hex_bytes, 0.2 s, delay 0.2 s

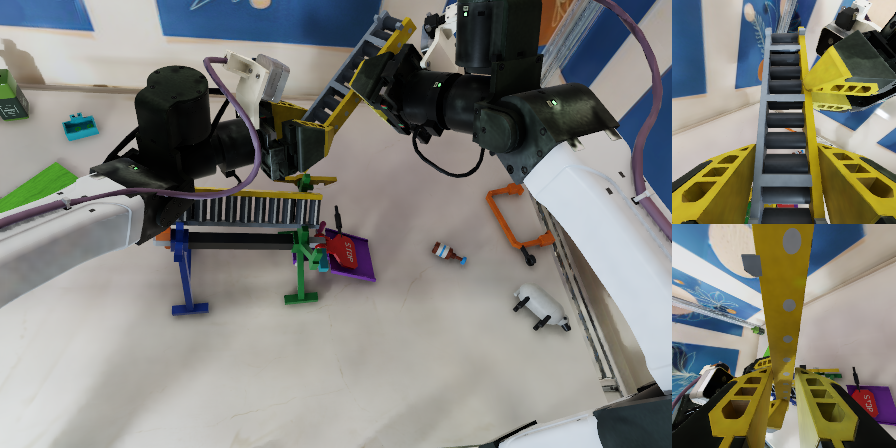R 80 368 436, -59 50 64, 69 72 7, 20. L 25 417 417, 87 10 49, 49 -35 -80, 54. Camera 699, 10 84 54, 99 -12 0

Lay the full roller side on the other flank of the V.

7F27F58028007F38109EF7EF8178067F57EA7E48AF
